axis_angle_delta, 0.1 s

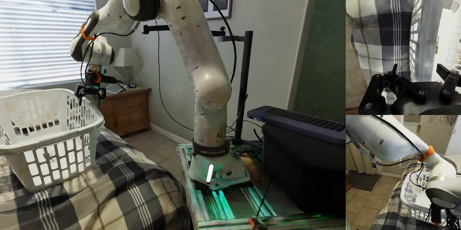R 522 -399 197, 24 9 -97, 78 58 25, 86. Camera 188 656 513, -9 -94 -34, -100 9 0

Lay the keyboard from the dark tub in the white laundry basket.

position: -0.3 -0.1 1.2; rotation: -0.53 -0.28 -0.80 0.3
